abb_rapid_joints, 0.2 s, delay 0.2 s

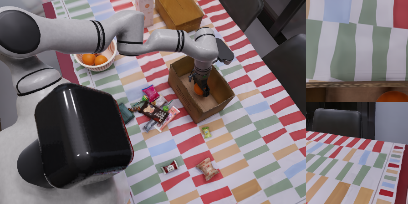R joints -3 111 -33 -76 -111 -89 99, 335 -401 150, 74 35 -57, 41 -91 -2, 62. L joints -60 -107 101 32 139 69 -204, 470 193 48, 19 -1 -98, 10 -99 3, 59. Camera 130 -93 829, 15 36 -92, 92 -38 0
T_ROB_R: MoveAbsJ [-2.8,111.3,-32.9,-75.8,-110.8,-89.3,98.7], vmax, fine, tool0;
T_ROB_R: g_MoveTo 62.0;
T_ROB_L: MoveAbsJ [-60.4,-107.3,101.1,32.4,139.2,68.6,-204.1], vmax, fine, tool0;
T_ROB_L: g_MoveTo 59.2;

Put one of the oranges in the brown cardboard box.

T_ROB_L: MoveAbsJ [-60.8,-107.5,101.0,31.8,139.1,68.1,-203.8], vmax, fine, tool0;
T_ROB_L: g_MoveTo 18.5;
